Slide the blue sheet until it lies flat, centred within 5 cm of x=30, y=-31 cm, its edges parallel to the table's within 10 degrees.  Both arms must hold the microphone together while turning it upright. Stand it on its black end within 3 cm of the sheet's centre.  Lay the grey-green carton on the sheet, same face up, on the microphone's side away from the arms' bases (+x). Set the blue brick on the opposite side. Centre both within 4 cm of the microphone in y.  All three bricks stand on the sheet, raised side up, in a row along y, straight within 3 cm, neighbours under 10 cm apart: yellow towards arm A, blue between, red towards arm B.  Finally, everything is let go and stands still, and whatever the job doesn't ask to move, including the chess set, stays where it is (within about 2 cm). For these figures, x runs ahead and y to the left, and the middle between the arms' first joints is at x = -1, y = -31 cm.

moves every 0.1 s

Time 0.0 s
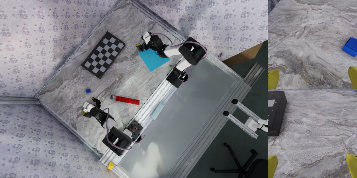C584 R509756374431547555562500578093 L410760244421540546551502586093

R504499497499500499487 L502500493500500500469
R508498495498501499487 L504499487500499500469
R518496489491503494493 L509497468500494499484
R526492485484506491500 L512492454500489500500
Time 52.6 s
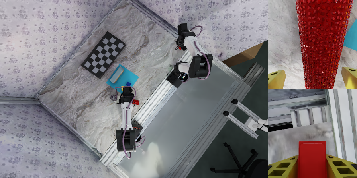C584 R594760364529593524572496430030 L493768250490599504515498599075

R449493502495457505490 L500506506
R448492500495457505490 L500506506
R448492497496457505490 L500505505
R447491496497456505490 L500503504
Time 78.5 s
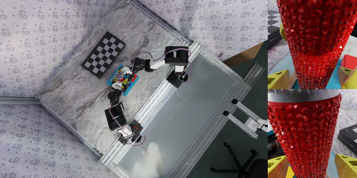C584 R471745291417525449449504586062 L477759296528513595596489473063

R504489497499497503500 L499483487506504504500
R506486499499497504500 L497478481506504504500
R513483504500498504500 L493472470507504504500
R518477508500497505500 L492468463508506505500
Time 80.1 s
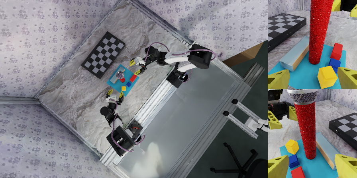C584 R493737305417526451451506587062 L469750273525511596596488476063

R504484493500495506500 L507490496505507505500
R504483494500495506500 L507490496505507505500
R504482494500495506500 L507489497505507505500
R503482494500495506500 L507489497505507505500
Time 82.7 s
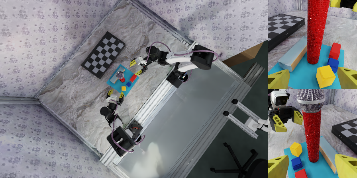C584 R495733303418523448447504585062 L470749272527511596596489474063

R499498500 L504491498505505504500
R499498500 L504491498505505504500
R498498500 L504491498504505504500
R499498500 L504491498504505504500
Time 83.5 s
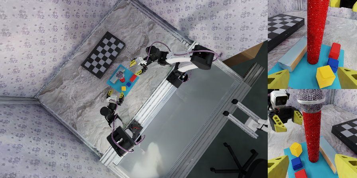C584 R495733303418522448447504585062 L470749272527511596596489474063

R498498500 L504491498504504504500
R498498500 L504491499504504504500
R498498500 L504491498504504504500
R498498500 L504492498504504504500
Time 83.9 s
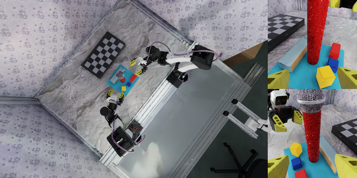C584 R495733303418522448447504585062 L470749272527511596596489474063

done
